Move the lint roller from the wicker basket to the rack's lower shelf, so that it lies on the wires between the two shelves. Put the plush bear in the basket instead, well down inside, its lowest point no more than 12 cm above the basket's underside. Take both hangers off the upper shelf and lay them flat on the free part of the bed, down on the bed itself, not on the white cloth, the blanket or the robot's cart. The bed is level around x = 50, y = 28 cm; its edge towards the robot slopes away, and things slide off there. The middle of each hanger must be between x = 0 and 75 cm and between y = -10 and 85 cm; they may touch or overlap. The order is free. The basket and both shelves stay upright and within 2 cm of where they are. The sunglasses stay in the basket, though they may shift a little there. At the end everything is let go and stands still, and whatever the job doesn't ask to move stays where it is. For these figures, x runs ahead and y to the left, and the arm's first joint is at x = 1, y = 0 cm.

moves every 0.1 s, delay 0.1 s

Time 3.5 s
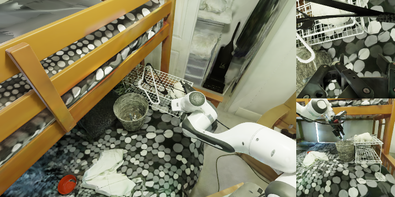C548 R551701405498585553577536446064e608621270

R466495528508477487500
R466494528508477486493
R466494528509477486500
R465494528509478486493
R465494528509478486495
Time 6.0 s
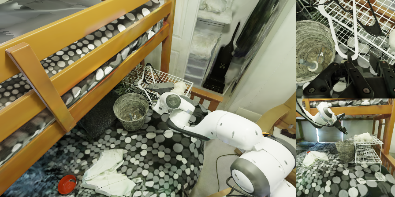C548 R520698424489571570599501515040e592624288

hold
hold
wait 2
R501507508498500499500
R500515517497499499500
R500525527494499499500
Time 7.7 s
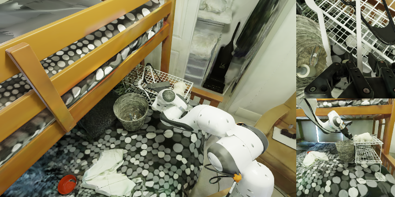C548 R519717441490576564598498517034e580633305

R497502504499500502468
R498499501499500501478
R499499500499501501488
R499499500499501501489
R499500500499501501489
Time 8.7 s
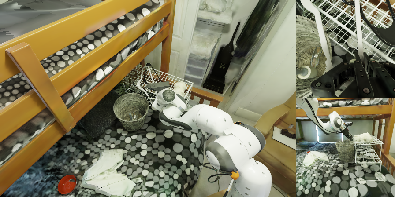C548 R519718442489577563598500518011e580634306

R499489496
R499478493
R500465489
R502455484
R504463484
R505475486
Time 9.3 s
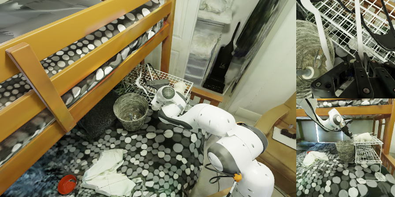C548 R517710442488576564598500518011e581633305

R506489489
R506499491
R506502492
R506502492
R505501493
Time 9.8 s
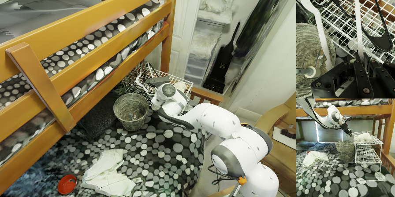C548 R517705440489576564598500518011e582631302

R504499493
R503497495
R502497496
R501498498
hold
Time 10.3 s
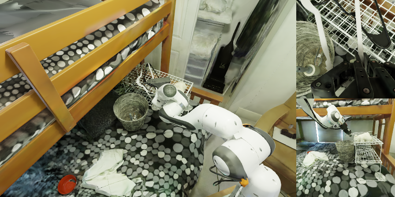C548 R518705439489577563598500518011e583630301

hold
R499501501
R499501502
R499501502
R499501502
R499501502
R499501502
R499501502
R499501502
R499501502
R499501502
R499501502
R499500502
R499500502
R499499502
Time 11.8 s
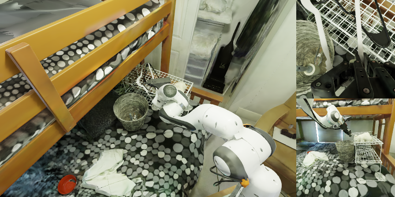C548 R519705438489577563598500518011e583630300

R499499502
R499499502
R499503489503503499490
R498507476505506498490
R498512462507509498490
R499515449508511498490
R503513442508512499490
R508507453506509500490
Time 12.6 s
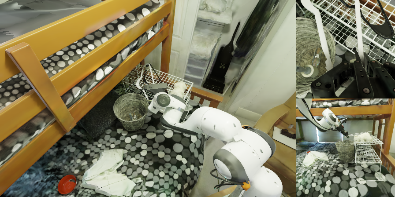C548 R516710431496572569599495510011e583629298

R511504453507509500490
R513505453508510500490
R512508447510511500490
R509507454508509500490
R507507452509508500490
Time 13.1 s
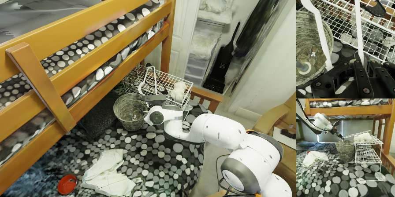C548 R516714417506566575600493498011e585626291

R508506451510508500490
R508507447511509500490
R508505455509507501490
R508505455510506501490
R509505455511506501490
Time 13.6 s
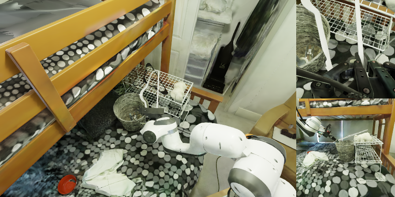C548 R515719402515559580599491487011e586625286

R509506451512507501490
R508504458510505501490
R507504458509504502490
R507503457510504502490
R508505454510505502490
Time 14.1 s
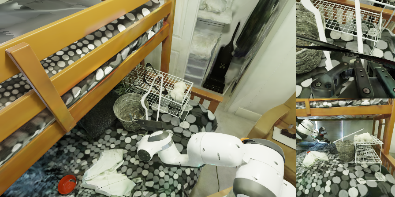C548 R515724387523551583597492479011e585624282

R508502461509504502490
R507503460508503503490
R508505459507504503490
R509507454507505503490
R509505461506504503490
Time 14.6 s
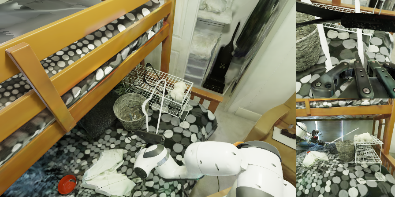C548 R515728373527545585596494473011e584624279

R508506460505504504490
R508508459505504504490
R508510455505504504490
R507508463504503503490
R507512464503503504490
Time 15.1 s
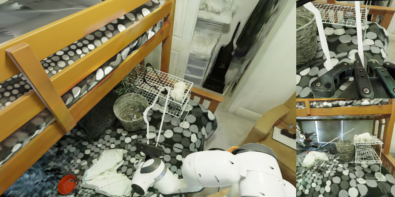C548 R515732358530542586595497469011e582624277

R508515464502504504490
R509519461502505505490
R508515469502504504490
R508521471500503505490
R509526474498504506490
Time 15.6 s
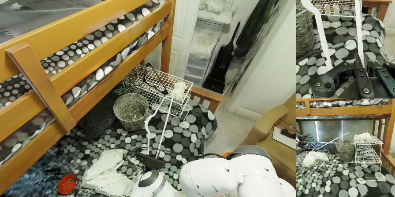C548 R516738344531545584594500465011e580625275

R510532472496504506490
R508527478497503506490
R508532482495502507490
R508537485493503508490
R510543486490503509490
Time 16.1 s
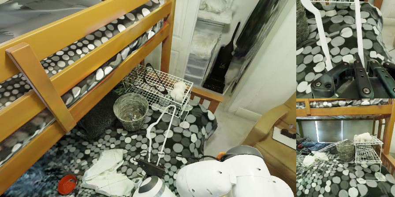C548 R517749335532552579592502461011e576626276

R510535490492503507490
R512537495491503507490
R512540497489503508490
R513546498487504508490
R513537499490503507490
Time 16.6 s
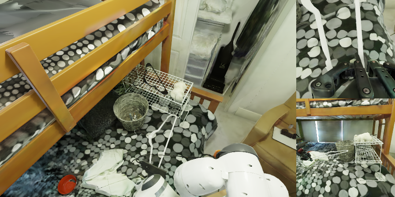C548 R518764331530565570591503459011e573627279

R512538499490503507490
R511541498490503507490
R511546498488502508490
R510536499492501506490
R510535500493501506490
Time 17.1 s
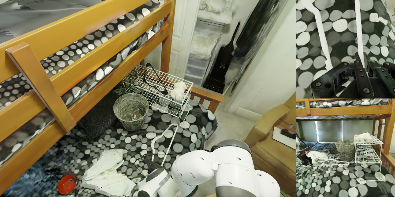C548 R521779331527577558589503454011e569630284

R507533500494501505490
R505528499495501505490
R503526501497500504490
R501523502499500503490
R499520503
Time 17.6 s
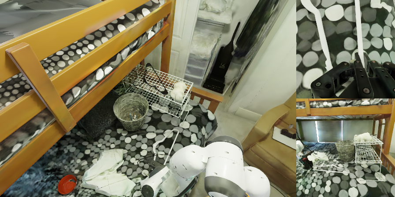C548 R522790330526583550588502452011e564634290

R499517502
R499515502
R499513503
R499512503
R499511503
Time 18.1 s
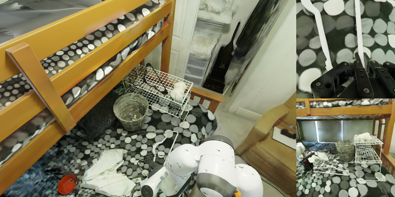C548 R522795331526583550588502452011e560638293

R500511502
R500509502
R501506502501499502529
R501504501501499502529
R501502501501499503528
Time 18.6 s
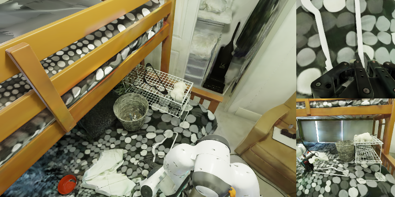C548 R521798331526583550588501452016e558640294

R502501501501499503519
R502501501501499503509
R504501500
R504500498
R504499497
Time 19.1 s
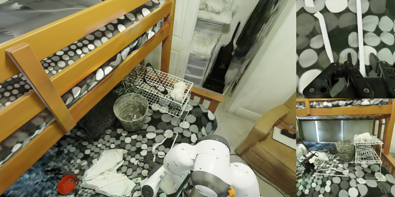C548 R521799332524583550588504453040e557640295

R502498497
R500498498
R500497500
R500497501
R500497501
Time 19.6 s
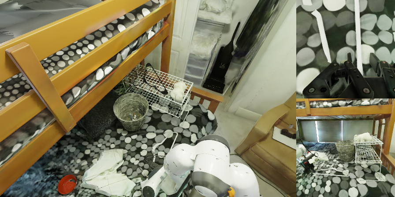C548 R521799331523583550588504453040e557640294

R500497501
R500497501
R500497501
R501498500
hold
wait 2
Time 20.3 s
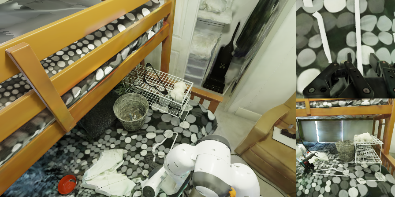C548 R521798331523583551588504453040e558639294

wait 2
R498488497
R496475494
R494460493
R493449493499499498500
R487444508499496498500
R483444523498494497500
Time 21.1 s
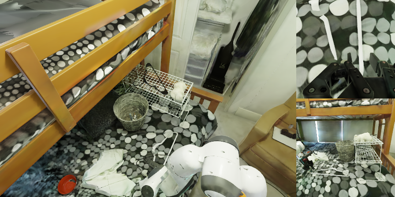C548 R518789330521584551588506453040e564635290

R478447539497492497500
R475452549496492497500
R470455555496491497500
R466458557496490497500
R464460556495490497500
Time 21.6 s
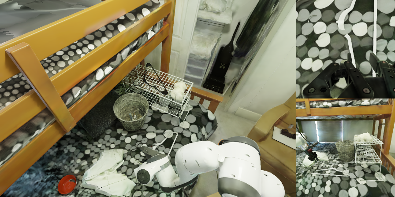C548 R509769345516584551593505463040e574628287

R462462555495490497500
R461463555495489497500
R461463556495489497500
R460466556495489497500
R459468557495490497500
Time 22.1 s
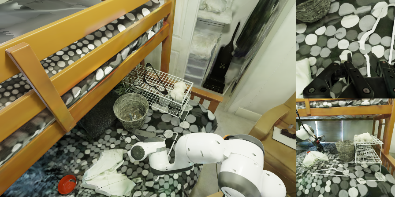C548 R496751366509585551597503477040e576628289

R458471558495490496500
R457473558494490496500
R455474558494489497500
R454474558494489497500
R457484554494490497500
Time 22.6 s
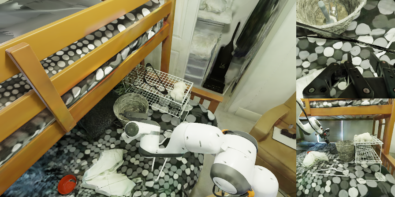C548 R484734387503586551600502491040e573631295

R459493550494491497500
R461502546494492497500
R468509534494494497500
R470516532494495497504
R472519529494495497500
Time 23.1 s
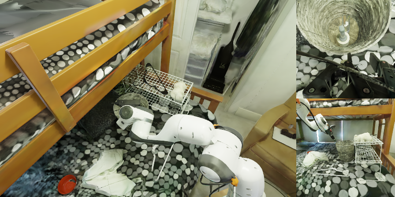C548 R473726403500586551600499501040e567638304

R474520528494495498500
R476520526494496498500
R479520523494496498500
R483518516494498499500
R484517512495498499500
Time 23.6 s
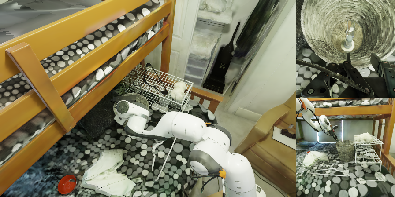C548 R468727413499586551600497507044e562645310

R486517510495498499500
R487516509495498499500
R487517509494498499500
R488517509494498499500
R488517509494499499500
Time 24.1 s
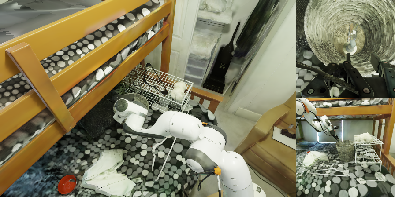C548 R465728416499586551600496509044e560649313

R489517507494499499500
R490517505494499500500
R491516502494499500500
R493516501494500500500
R493515500494500500500
